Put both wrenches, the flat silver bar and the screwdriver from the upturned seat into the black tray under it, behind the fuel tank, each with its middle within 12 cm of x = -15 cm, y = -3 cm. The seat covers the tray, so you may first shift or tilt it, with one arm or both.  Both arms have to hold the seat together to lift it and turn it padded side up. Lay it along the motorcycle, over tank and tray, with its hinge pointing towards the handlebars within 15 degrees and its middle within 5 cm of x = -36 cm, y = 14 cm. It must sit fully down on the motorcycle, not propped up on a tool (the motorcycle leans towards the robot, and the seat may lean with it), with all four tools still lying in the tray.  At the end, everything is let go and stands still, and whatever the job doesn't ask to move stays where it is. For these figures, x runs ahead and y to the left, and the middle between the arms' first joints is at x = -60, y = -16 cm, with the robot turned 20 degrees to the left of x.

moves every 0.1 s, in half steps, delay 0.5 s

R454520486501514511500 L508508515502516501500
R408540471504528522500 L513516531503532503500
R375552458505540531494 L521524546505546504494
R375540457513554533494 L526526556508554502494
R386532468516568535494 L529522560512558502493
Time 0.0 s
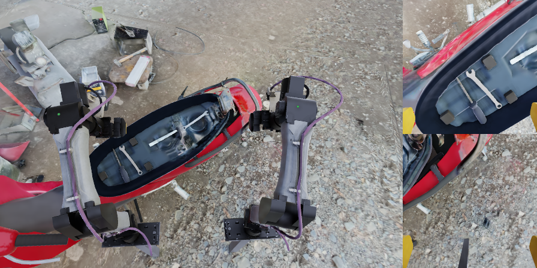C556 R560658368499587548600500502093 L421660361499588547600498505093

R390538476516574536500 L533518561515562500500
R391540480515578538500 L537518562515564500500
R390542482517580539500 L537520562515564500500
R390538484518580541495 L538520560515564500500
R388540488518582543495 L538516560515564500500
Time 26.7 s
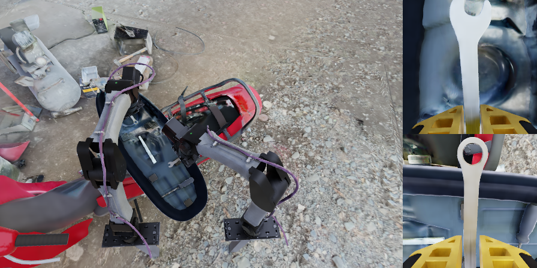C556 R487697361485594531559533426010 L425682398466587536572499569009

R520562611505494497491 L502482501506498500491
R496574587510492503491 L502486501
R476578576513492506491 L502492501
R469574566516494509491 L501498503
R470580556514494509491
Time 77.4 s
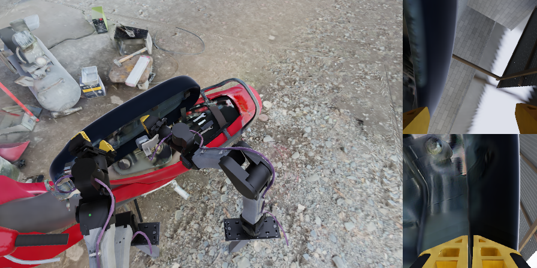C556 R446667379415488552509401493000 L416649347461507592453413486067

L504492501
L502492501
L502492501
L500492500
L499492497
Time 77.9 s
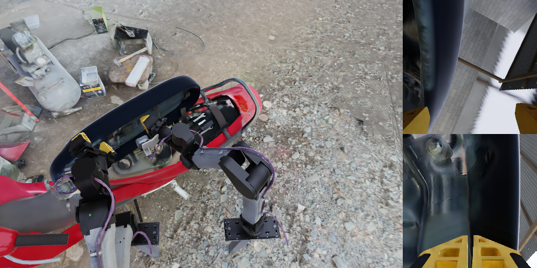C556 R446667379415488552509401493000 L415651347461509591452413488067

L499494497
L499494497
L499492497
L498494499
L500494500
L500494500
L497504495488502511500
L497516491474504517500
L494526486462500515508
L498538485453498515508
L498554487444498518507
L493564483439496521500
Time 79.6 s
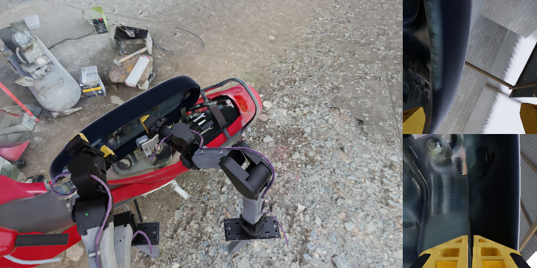C556 R446667379415488552509401493000 L415652345460521589450413498076

L457516522511482531500
L461490523519482533500
L465484525521480532500
L468490523520480531500
L470492522518478531500
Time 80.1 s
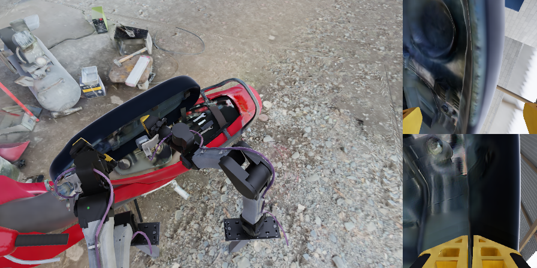C556 R446667379415488552509401493000 L411665346454533582452413508081

L466496521514478529500
L468500521514476529500
L475498513507482525500
L486494504499488523500
L492488498495492522500
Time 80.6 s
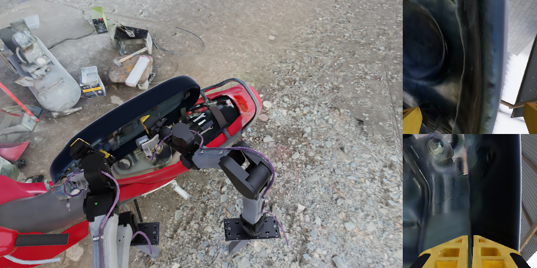C556 R446667379415489552509401493000 L405667350442517580459409490081

L497496497490494520500
L499506497486496519500
L498512499482496517500
L498514499482498517500
L500514500483498514500
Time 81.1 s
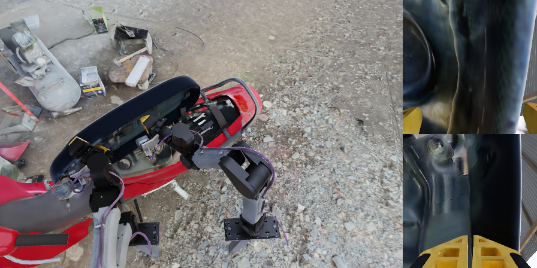C556 R446667379415489552509401493000 L401667354434504575465410475081

L499512502486500512500
L499508502489500509500
L499506502492500506500
hold
hold
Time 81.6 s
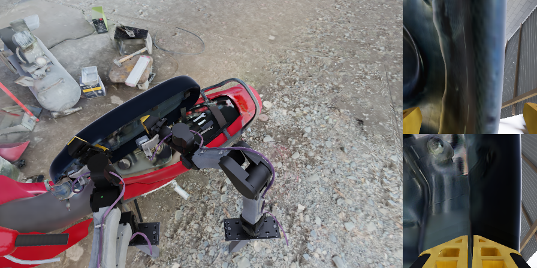C556 R446667379415489552509401493000 L401666353432502574469408474081

hold
hold
L500500500501500498460
L500500500501500498460
L500500500501500498460
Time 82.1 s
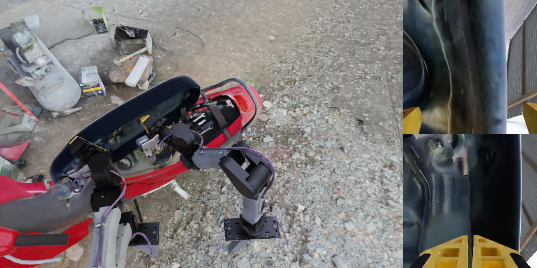C556 R446667379415489552509401493000 L401667353432503573474406479081

L500500500501500498460
L500498500503500499460
L500498500503500499460
L500498500503500499460
hold
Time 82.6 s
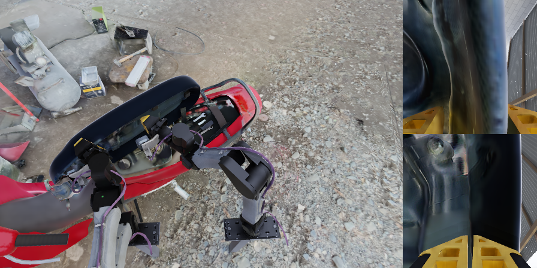C556 R446667379415489552509401493000 L401667353432503573474406480041

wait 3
R518498489500500500514
R536494478500500500510
R541480475497500495530
R539442477499498497522
R527412488497496495535
R520420496493496487524
R499440510490494484529
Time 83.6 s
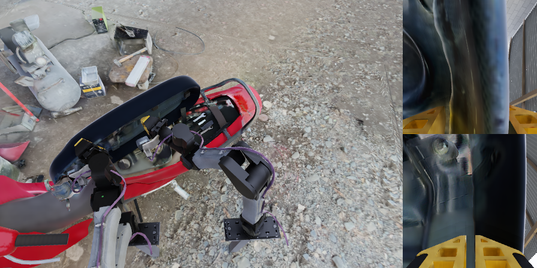C556 R447670378415491552507400495007 L401667353432503573474406480040

R479448514492492485518
R460460521495492490509
R445472527498494493500
R444488526499494496500
R451498522499494496500
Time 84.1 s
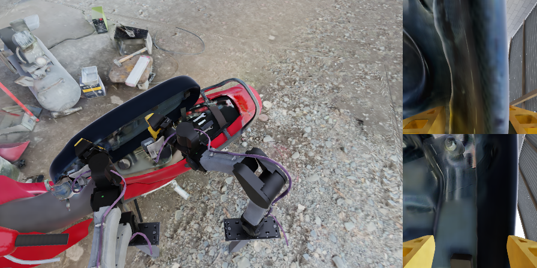C556 R451667376415501553499400501060 L401667353432503573474406480040

R468486509503494499500
R479474500504494501500
R487476496503494503500
R487476494503494503500
R487476494503496503500
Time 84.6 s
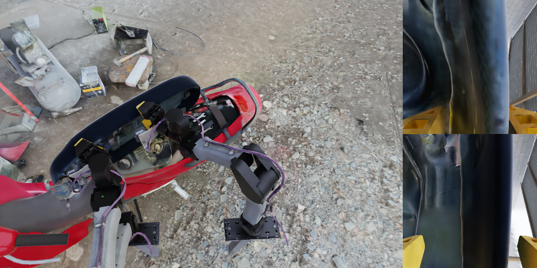C556 R445665383416508553494400506073 L401667353432503573474406480040

R487476494503496503500
R490476497503496503500
R494480498
R498488499
R499496497
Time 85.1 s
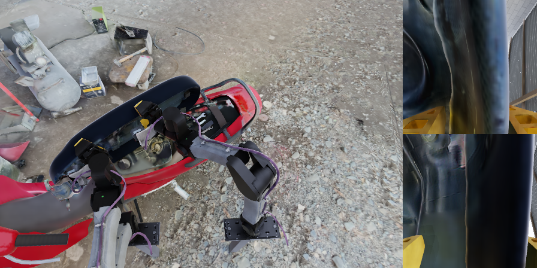C556 R443665384415509553493400506073 L401667353432503573474406480040

hold
hold
hold
hold
hold
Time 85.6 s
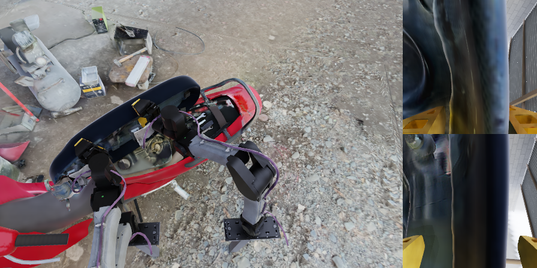C556 R441662384415508552494400505073 L401667353432503573474406480040

R502498501502500501460
R502498501500500500460
R502498501500500500460
R502510501499500497462
R502510501499500497463
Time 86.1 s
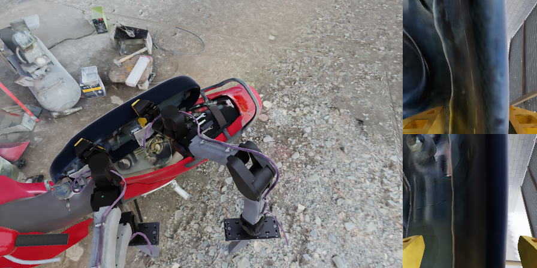C556 R441662383414508551494400505073 L401667353432503573474406480040

R503510499499500497463
R501510498
R496490507494502494490 L493480508495502494490
R490472518488504490490 L488460519490504491490
R486452525485504489490 L483438526489504488490
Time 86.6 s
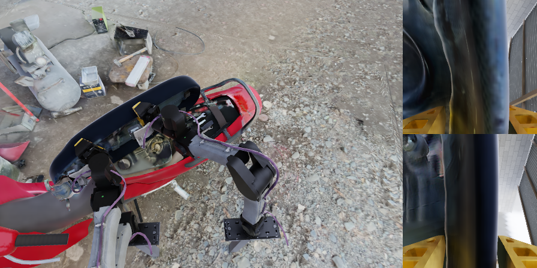C556 R441661383414506551495400503038 L401667353432503573474406480040

R488438526488506492490 L485422529488506490490
R493420521492506498490 L490402524495508494490
R499402516496504501490 L497388524501510498490
R501384517502504507490 L499368525507512504490
R503366518508506513490 L499350529514512509490
R504364522513506519490 L499344535520512515490
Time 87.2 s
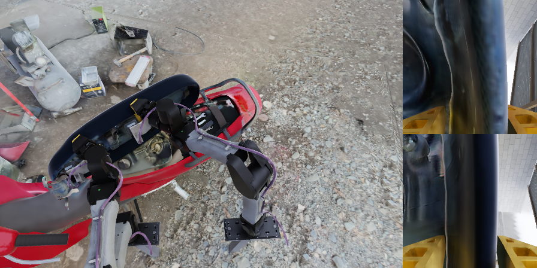C556 R438660386415515551489401510037 L398666356431512572469406486040

R502360528520506523490 L495342542529512520490
R496360532529506528490 L489342549536512524490
R493356536535506530490 L485340554542512526490
R489360541538508533490 L484344558546512527490
R488364544540508533490 L481346559549512530490
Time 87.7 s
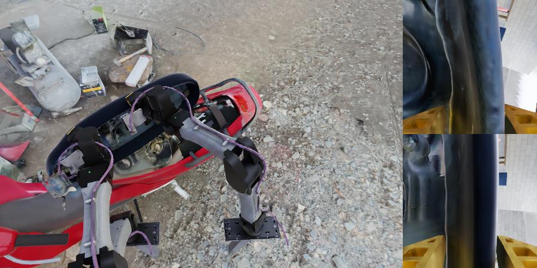C556 R435659390419531549479405524037 L395665361433532567459409502040

R494364540541508536490 L488346553551512531490
R498364533539508535490 L493346548552512529490
R502364528540508533490 L497346543550512528490
R502364526540508533490 L498346541550512528490
R502364526540506533490 L498346541550512528490
